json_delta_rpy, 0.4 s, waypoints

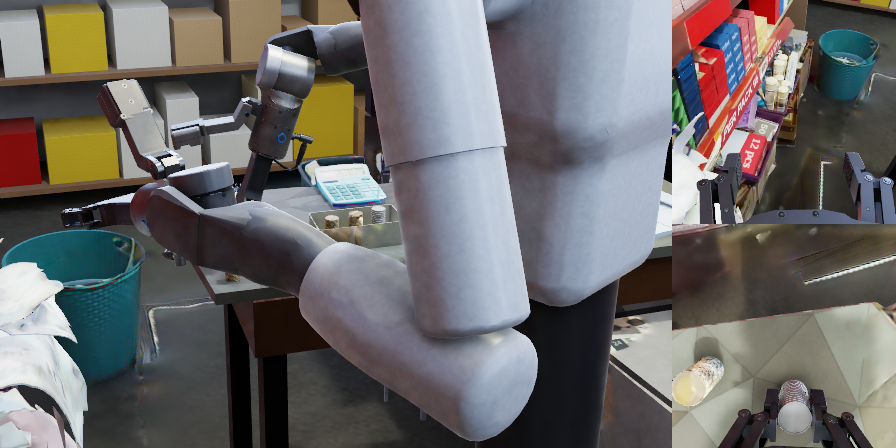R 544 -58 35, 18 25 -95, 81 -58 0, 22. L 464 215 178, 94 -16 -29, -16 -99 2, 72. Camera -447 791 569, 63 -68 -37, -73 -68 0

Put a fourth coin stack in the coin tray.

{"right": {"position": {"x": -13.5, "y": -10.6, "z": 59.9}, "rotation": {"roll": -0.1, "pitch": 0.1, "yaw": 0.0}, "grip": 0.10}}
